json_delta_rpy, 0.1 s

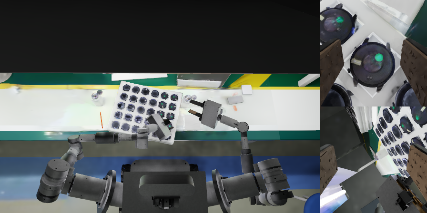R 415 -172 200, 48 82 -30, -53 0 -85, 64. L 337 -44 84, 30 -49 -82, -85 -53 1, 50. Camera 13 31 1369, 32 -2 -95, 0 -100 2

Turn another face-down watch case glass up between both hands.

{"left": {"position": {"x": 0.2, "y": -0.9, "z": -3.9}, "rotation": {"roll": 0.0, "pitch": 0.0, "yaw": 0.4}, "grip": 0.63}}
